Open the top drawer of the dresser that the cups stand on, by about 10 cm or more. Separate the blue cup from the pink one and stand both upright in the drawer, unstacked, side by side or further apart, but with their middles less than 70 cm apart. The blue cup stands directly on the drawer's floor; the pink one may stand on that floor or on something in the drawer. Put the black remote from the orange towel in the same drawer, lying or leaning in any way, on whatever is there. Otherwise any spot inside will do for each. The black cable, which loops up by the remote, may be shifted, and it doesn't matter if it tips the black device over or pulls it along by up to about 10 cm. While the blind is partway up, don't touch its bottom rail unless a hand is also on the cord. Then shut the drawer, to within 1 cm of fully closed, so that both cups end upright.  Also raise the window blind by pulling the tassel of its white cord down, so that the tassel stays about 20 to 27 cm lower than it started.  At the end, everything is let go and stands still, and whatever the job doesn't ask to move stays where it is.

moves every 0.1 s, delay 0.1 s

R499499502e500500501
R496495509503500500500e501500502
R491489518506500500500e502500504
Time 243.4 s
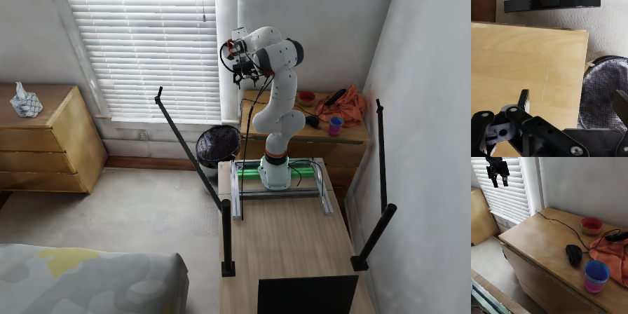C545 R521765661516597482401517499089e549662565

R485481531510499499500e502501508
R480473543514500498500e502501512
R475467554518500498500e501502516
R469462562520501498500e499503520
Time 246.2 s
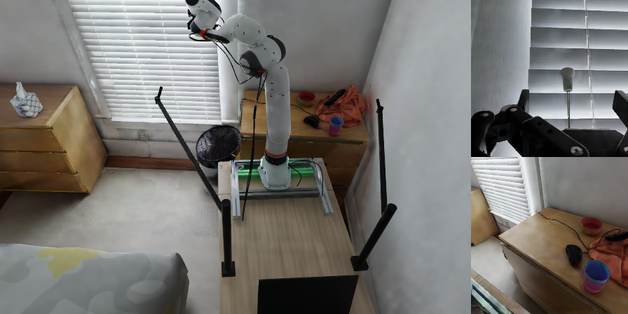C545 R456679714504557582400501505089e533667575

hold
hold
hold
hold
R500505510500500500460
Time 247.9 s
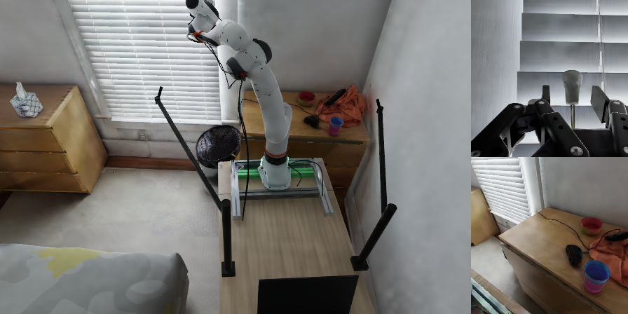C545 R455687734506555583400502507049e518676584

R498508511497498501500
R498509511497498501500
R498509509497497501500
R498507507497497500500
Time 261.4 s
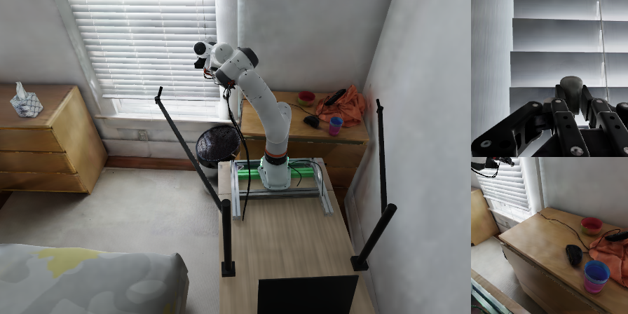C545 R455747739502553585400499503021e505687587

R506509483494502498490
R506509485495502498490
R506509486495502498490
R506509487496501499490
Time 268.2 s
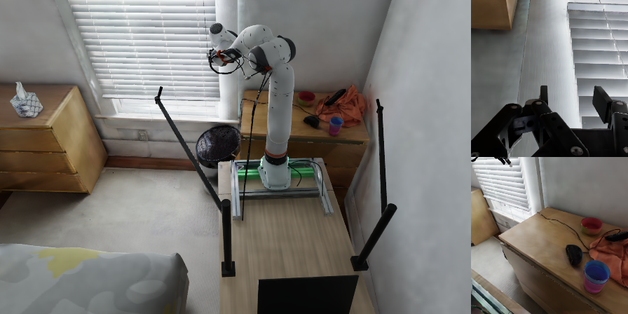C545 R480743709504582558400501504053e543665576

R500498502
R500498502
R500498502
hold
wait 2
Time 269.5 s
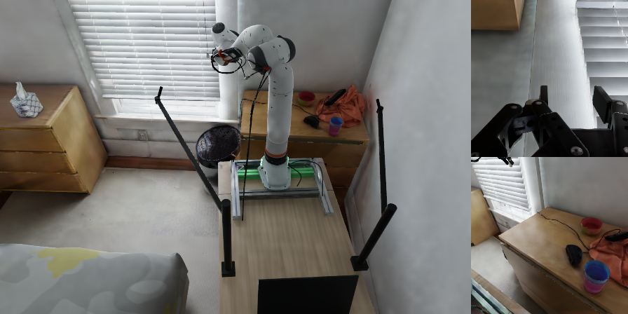C545 R489745712507583555400502510053e543665577

R566532497489503502500e521497501
R573535492488503503500e525497500
R579537487487503505500e529496497
R585537481487503507500e533495494
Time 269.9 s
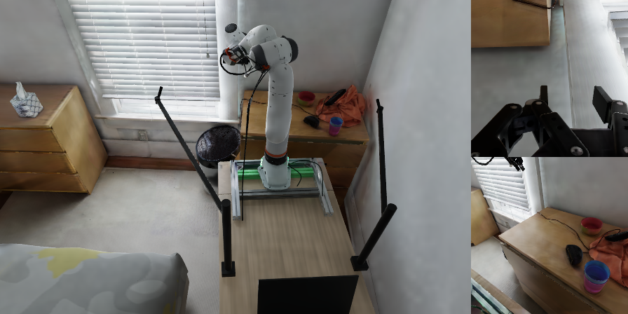C545 R512755714512588545402504518053e546665578

R587536475487503509500e536495491
R588534469488503511500e537494486
R587532463490504513500e537494482
R585531456492504513500e535494477
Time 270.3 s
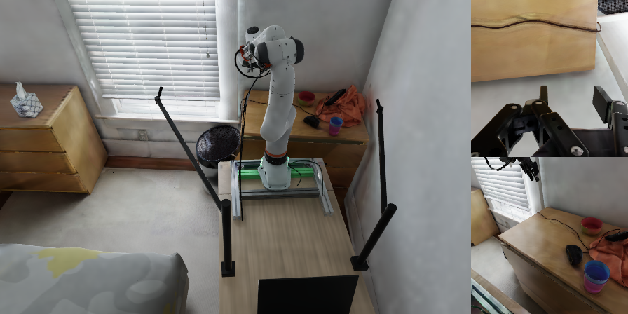C545 R539766710511594533403502525053e552665578

R583529451494505514500e533494473
R580527445495505514500e529494470
R576525441497506514500e525495466
R571522437499507513500e521495464
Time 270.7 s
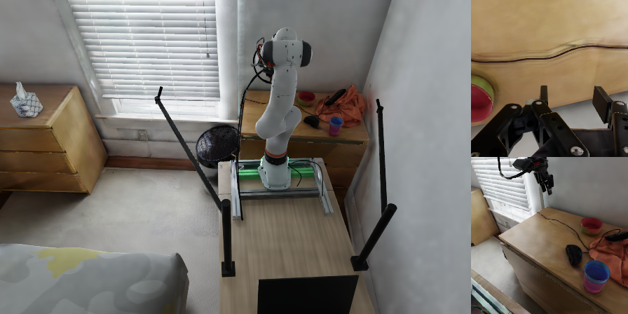C545 R569776697503597523406494535053e559664575

R566521434501507512500e516495462
R560519432503508511500e511495460
R554517431504508510500e507496460
R548516431505508509500e502496461
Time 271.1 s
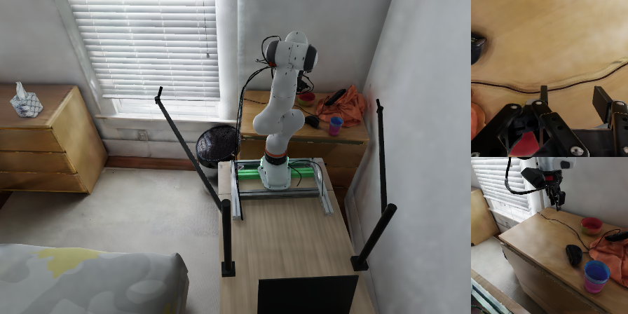C545 R593785679494598520412485546053e563663569

R542514431506508507500e497497462
R536513433506508506500e493497464
R531512435506509504500e490498466
R526510438507508503500e487498468
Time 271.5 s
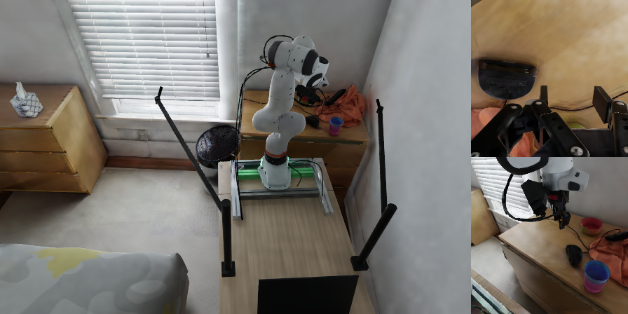C545 R611792657487597523421476556053e564662562

R521509442507508502500e485499470
R516507446506507501500e483499473
R512506452506506499500e482499476
R508504458505505498500e482499478
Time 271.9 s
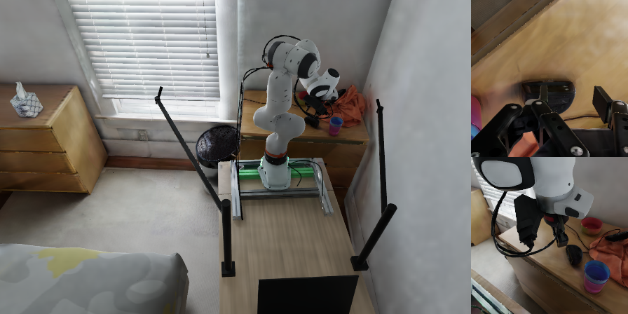C545 R619797640486595527428471563053e562662558

R504503465505504498500e483500480
R501501473504503498500e484500483
R499498482503502497500e486500485
R497496489503500497500e488500486
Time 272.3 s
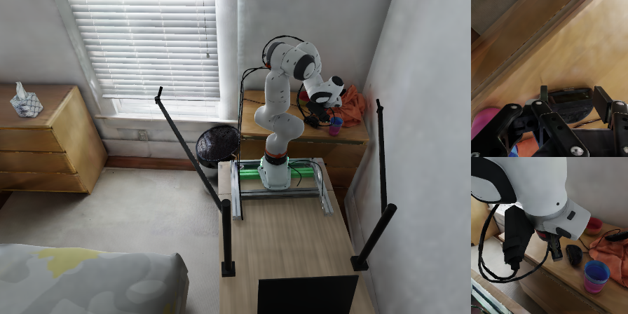C545 R621799631487594530432469566053e560662556

R496495494503499497500
R495495497503499497500
R495495497502499497500
R495496497502499497500
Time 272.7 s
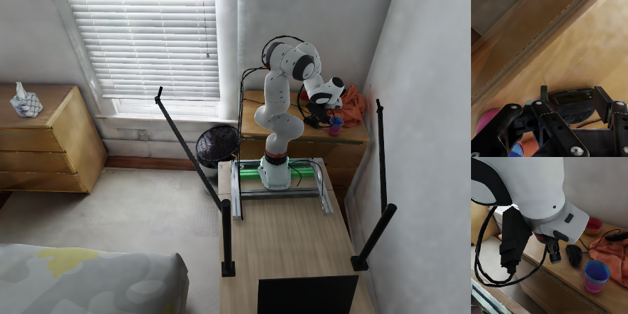C545 R621799631487594530432469566053e559662556

R496496497502499497500
R496496496502499498500
R497496497
R498497498
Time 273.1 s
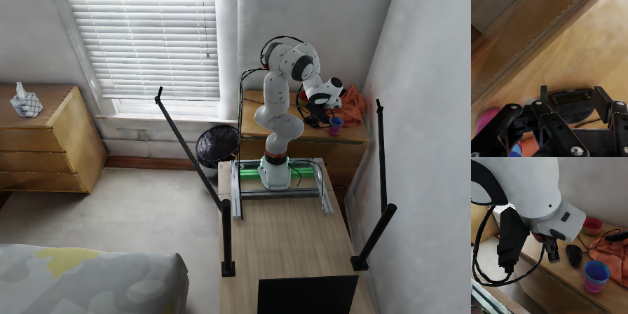C545 R621798630488594531431470566053e558662554

hold
hold
R501501501
R501502501
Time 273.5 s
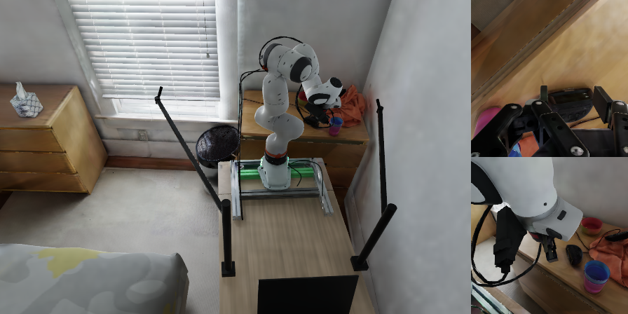C545 R620797630489594532430469565053e556662552

R502502501
R502502501
R502502501
R502502501
R502502501
R502502501
R502501501
R502501501
R502500501
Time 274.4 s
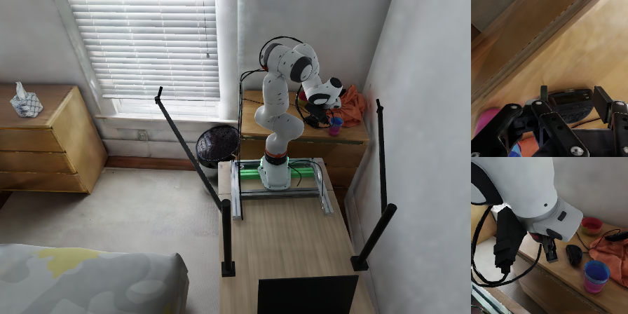C545 R620798630489594532431470565053e557662553

hold
hold
hold
hold
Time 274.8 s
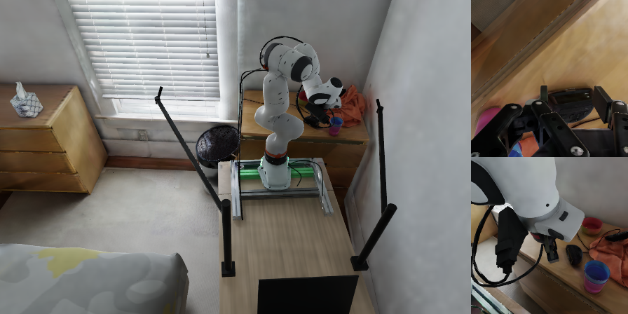C545 R620798630489594532431470565053e557662554

hold
R507508497502505501486
R515516494504510503486
R525526489505515505490
R531534486506518506500
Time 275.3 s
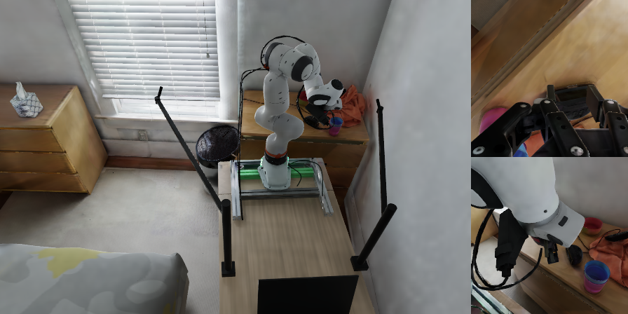C545 R623800629489592537437465569038e560662556

R528530489504515505500
R530532490504516505500
R532533492504517506500
R527528495503514505500
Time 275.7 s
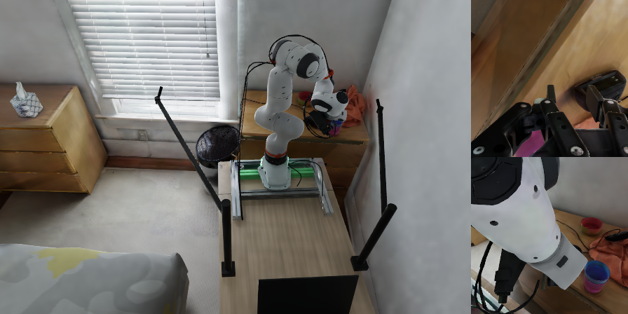C545 R630807625491589544451458576039e567663564

R529530493504515506500
R530531493505516507500
R526526495506514506500
R529529492506515507500
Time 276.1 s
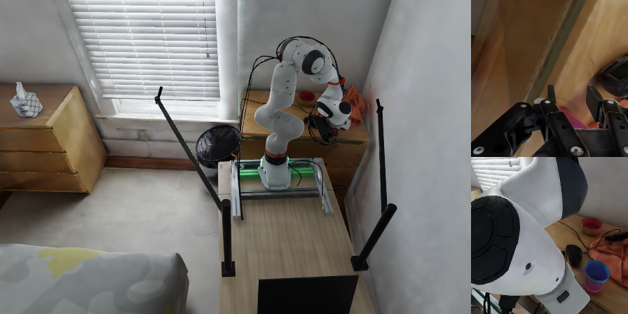C545 R639817622495587550468452582039e577666575

R531530491507516507500
R528526492506515506500
R527525492506514506500
R524523494505512505500
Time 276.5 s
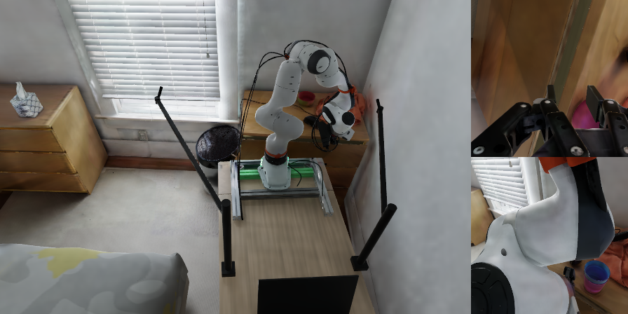C545 R646824619498584554483446583039e585671582

R521520496505511505500
R519517496505510504500
R515513497504508503500
R512509498504506503500
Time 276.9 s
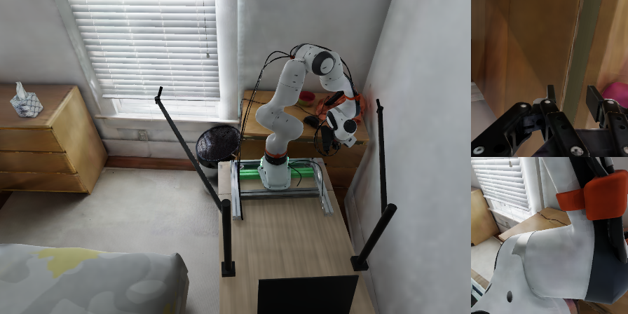C545 R652830617502582558495443582039e592676587

R510507499504505503500
R509505499504505502500
R508505499503505502500
R507505499503505502500
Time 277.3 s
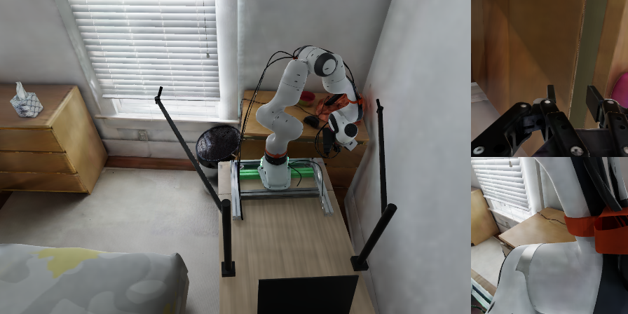C545 R655833616504581559500441581039e595679589

R506504500503504502500
R505502501503503502500
R503500501503502502500
R501499502502501502500
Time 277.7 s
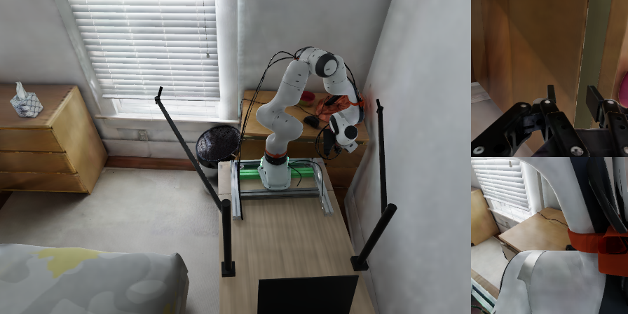C545 R656834615505580560503440580039e597680589

R500498502
R500497502
R499497502
R499497501
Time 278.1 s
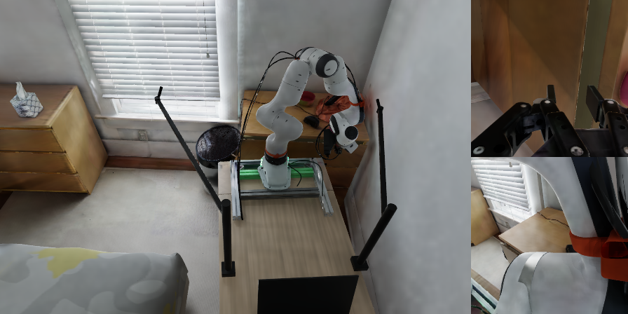C545 R656834616505580560503440580039e597680589

R499498500
hold
hold
hold
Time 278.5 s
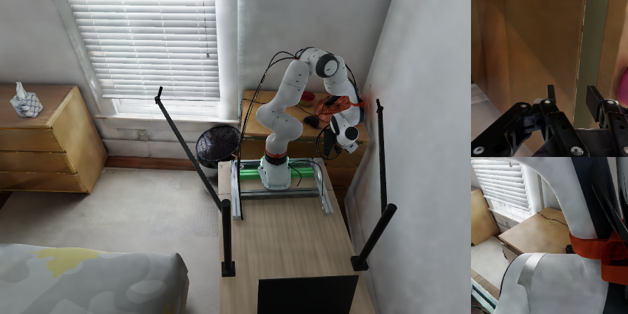C545 R657834616505579561504439579039e597680589

hold
hold
R499506506
R500512512
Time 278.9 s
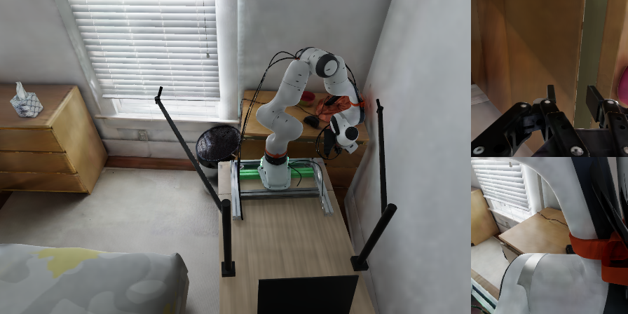C545 R656834616504579561505439579039e598681589

R500514512
R500518514
R501519514
R502516512
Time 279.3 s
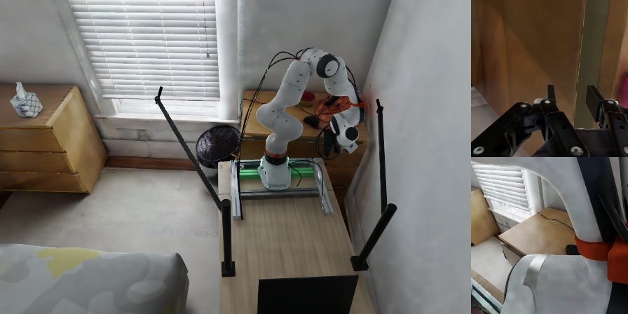C545 R656837618503579561504439579039e599682591

R502515512
R502514511
R502514511
R502514511
